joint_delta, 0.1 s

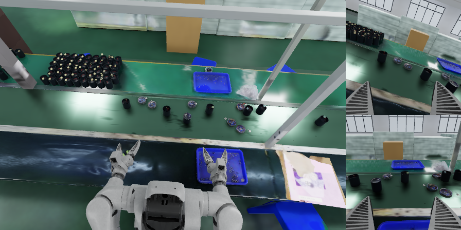R joints -143 4 9 -166 6 -24 6, 356 -267 208, 93 -2 -35, -2 -100 0, 119. L joints 141 -17 -10 -168 -17 31 -12, 360 254 217, 94 -2 -34, 9 -95 30, 119. Camera -129 -20 1301, 55 2 -83, 6 -100 2

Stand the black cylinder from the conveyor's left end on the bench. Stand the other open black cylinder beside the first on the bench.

R539495502511500472499483 L466512509506513528517483
